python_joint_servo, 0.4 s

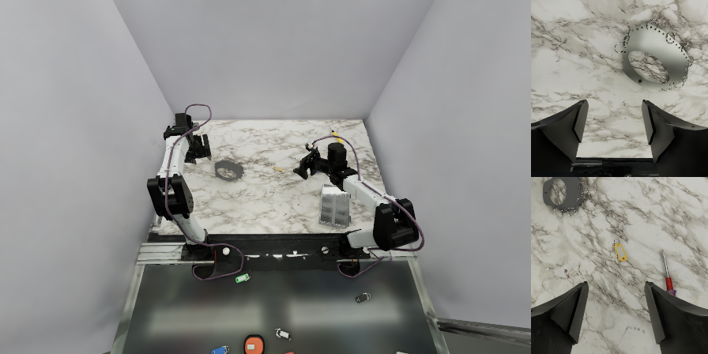R joints 16 79 46 5 -34 -16, 350 -115 158, 56 73 -39, 79 -61 -1, 67. L joints 6 101 92 -57 6 -7, 387 335 156, 41 -3 -91, 19 -97 12, 64. Camera -169 50 952, 50 -1 -87, -1 -100 0
right.servo_j([0.273, 1.375, 0.802, 0.090, -0.590, -0.286])
right.gripper.move(0.067)
left.servo_j([0.109, 1.764, 1.597, -0.987, 0.099, -0.124])
left.gripper.move(0.064)

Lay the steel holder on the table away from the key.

right.servo_j([0.273, 1.374, 0.801, 0.089, -0.590, -0.287])
left.servo_j([0.108, 1.773, 1.600, -0.988, 0.098, -0.126])
left.gripper.move(0.065)
